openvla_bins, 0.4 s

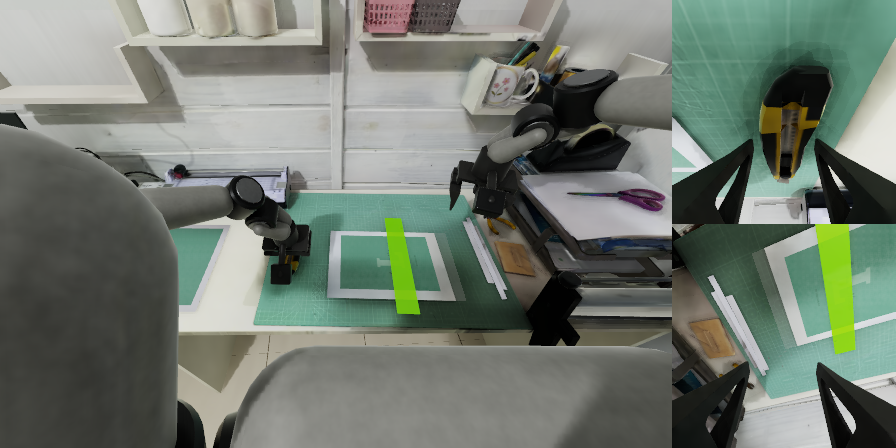R 286 -33 549, -1 69 73, -94 -26 24, 67. L -113 72 659, 0 48 88, -100 -1 1, 61. Base. Camera 547, 0 -70 -72

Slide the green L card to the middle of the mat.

129 130 128 127 128 128 190 129 129 128 128 129 127 191 128 128 128
